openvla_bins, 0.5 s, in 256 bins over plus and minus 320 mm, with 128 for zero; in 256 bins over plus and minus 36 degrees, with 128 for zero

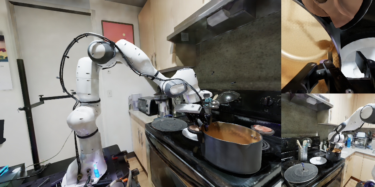R 343 194 629, 35 93 14, -53 7 85, 44. Camera 395, -7 -99 -9

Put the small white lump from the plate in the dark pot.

129 106 136 129 141 142 144
